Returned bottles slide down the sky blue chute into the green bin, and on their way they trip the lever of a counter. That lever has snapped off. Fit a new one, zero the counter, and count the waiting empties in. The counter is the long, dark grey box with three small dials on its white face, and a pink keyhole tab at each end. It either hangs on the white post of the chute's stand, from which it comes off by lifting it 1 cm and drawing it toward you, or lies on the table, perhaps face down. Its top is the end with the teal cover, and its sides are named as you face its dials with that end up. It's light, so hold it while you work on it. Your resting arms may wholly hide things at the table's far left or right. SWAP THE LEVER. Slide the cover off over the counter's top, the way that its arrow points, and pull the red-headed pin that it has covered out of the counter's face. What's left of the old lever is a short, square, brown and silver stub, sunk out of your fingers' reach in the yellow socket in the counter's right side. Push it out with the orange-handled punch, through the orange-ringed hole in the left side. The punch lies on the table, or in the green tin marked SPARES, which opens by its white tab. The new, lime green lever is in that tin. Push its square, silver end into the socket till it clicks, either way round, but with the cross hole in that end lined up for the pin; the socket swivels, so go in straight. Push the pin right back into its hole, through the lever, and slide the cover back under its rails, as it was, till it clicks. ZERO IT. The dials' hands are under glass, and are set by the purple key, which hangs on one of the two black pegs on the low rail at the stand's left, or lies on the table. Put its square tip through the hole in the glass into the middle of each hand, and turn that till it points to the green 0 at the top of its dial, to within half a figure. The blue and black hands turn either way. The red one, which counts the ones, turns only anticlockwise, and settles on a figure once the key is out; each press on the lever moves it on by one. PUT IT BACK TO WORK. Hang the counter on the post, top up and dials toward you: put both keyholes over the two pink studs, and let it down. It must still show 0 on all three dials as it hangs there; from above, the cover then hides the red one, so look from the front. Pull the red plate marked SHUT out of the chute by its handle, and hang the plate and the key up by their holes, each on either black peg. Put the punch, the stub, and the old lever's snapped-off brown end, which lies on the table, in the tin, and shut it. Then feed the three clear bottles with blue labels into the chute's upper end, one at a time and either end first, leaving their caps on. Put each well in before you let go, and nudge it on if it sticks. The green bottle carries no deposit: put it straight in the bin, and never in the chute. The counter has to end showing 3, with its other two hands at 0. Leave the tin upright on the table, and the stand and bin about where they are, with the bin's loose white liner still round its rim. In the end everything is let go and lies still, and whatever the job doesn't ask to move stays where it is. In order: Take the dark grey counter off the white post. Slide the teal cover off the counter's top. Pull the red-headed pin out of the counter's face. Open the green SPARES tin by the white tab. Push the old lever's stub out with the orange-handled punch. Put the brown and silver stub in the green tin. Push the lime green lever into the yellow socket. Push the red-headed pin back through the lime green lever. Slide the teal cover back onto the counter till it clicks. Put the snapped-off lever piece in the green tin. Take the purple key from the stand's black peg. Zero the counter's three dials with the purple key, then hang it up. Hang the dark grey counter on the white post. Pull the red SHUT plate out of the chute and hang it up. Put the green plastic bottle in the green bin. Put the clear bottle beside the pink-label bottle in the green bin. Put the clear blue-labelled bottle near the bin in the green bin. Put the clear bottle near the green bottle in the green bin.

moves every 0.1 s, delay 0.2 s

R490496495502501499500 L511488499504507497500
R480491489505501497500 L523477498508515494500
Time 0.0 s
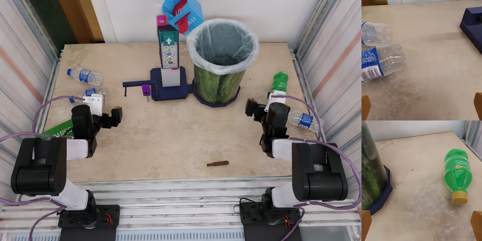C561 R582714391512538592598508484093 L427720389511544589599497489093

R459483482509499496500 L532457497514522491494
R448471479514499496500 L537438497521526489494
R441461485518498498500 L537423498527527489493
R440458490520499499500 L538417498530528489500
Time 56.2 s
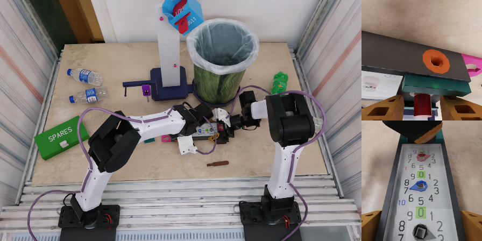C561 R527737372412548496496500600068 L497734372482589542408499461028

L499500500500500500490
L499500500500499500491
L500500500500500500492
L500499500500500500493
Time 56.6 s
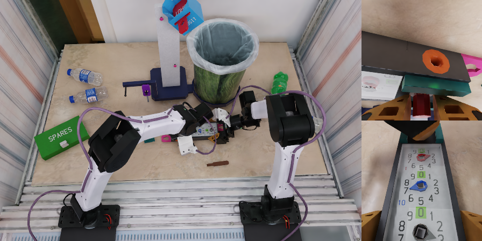C561 R527737372412548496496500600068 L497734372482589542408499461015

L500499500500500500495
L500499500500500500495
L500499500500500500505
hold
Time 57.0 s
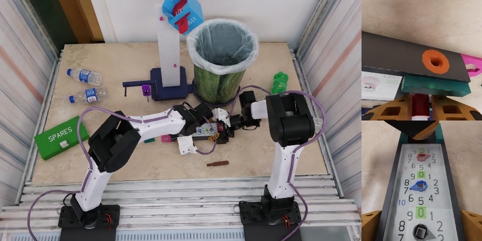C561 R527737372412548496496500600068 L497734372482589542408499461014

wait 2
L500495500
L500491500
L500487500
L500483500
L500478500
L500474500
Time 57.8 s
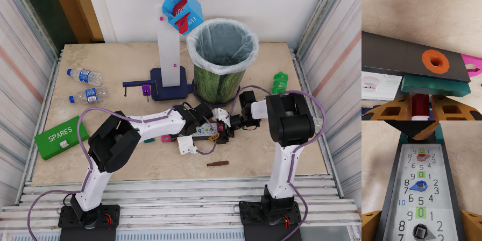C561 R527737372412548496496500600068 L497734372481589542408499461014

L500471500
L500469500
L500471500
L500473500
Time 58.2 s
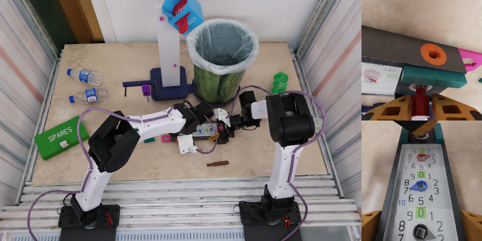C561 R527737372412548496496500600068 L497732372480589541408498461014

L500476500
L500476500
L500477500
L500477500
